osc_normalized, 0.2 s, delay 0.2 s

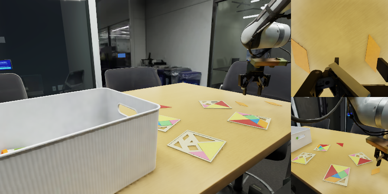R 523 -331 56, -2 1 -100, 52 85 0, 68. Camera 26 535 273, 86 -45 -26, -47 -88 -2

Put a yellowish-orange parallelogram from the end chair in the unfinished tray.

[-0.082, -0.152, -0.038, 0.002, -0.001, 0.006, -0.54]
